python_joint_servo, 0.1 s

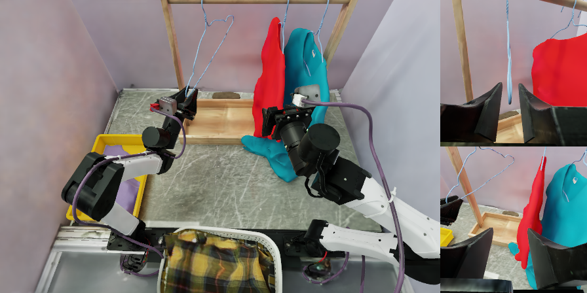R joints 58 52 65 -8 45 -3, 245 -133 425, 97 23 7, 23 -97 0, 60. L joints -27 88 39 83 -2 2, 393 116 348, 75 -34 57, -41 -91 0, 26. Camera -185 -11 884, 56 4 -83, 3 -100 -2
right.servo_j([1.014, 0.909, 1.135, -0.140, 0.783, -0.058])
right.gripper.move(0.060)
left.servo_j([-0.464, 1.537, 0.682, 1.455, -0.033, 0.028])
left.gripper.move(0.026)

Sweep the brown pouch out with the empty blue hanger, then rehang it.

right.servo_j([1.010, 0.910, 1.139, -0.143, 0.785, -0.056])
right.gripper.move(0.062)
left.servo_j([-0.460, 1.548, 0.678, 1.459, -0.028, 0.015])
